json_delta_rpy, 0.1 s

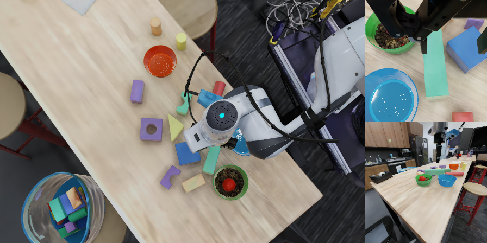R 513 -21 138, 0 3 -100, 66 -75 -2, 68. Camera 668 71 1243, -9 -17 -98, -88 47 0

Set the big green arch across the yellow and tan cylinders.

{"arm": {"position": {"x": 0.3, "y": 5.6, "z": -2.0}, "rotation": {"roll": 0.0, "pitch": 0.0, "yaw": 0.5}}}
